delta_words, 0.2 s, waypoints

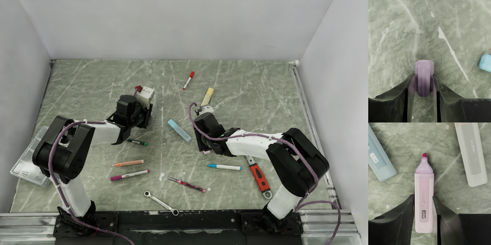R 101 932 484, -19 78 60, 95 -1 31, 23. L -123 912 590, 36 54 76, 90 -1 -43, 23. Camera 950, 2 85 52, 100 -3 0

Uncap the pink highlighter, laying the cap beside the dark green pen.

R close 23 L right 1 down 19 near 11 tipnear 3 cw 1 tipleft 2 close 23
